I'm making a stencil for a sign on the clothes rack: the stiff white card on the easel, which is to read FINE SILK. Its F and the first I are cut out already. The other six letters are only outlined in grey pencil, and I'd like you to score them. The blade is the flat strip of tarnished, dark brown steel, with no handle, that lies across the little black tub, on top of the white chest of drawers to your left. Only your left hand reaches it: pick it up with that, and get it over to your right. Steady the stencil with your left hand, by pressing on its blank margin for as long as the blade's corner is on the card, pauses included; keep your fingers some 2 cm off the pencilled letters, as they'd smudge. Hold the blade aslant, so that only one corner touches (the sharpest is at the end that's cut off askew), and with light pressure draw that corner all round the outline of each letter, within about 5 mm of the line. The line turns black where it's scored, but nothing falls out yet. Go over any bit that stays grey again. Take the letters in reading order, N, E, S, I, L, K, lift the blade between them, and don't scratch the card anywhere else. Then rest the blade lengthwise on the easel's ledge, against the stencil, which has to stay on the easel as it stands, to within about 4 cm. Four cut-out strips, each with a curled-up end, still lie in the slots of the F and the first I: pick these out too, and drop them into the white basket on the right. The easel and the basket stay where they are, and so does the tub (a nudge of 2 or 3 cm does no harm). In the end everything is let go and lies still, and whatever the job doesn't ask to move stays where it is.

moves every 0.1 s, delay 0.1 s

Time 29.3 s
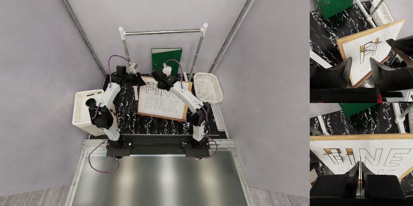C558 R512670400505567574598511483002 L472673409573546550568454443049

hold
hold
L500502501
L500502501
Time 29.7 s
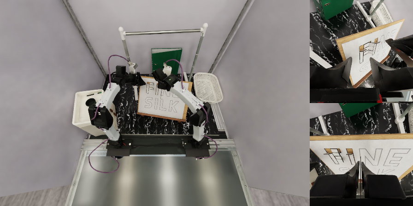C558 R512669400505567574598511483002 L472672409573545551568454443049

L500502501
hold
hold
hold
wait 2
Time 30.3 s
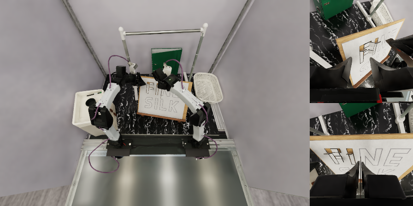C558 R512669400505567574598511483002 L472672409573545551568454443049

hold
L500502502499500500460
L500504505499500500460
L501508509499500500470
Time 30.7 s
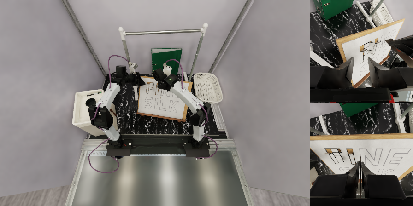C558 R512669400505567574598512483002 L472672409573545551568454443024

L502511511
L502511511
L502513511
L502512511
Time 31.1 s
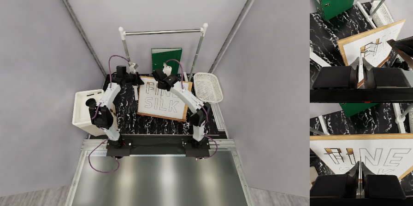C558 R512669400505567574598512483002 L473673410573545551568454442005

L502512512
L502514513
L502514513
L502512513
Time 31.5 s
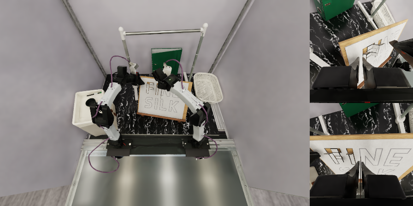C558 R512669400505567574598512483002 L473675412573545551568454443005

L502511512
L502509511
L501508510
L501507510
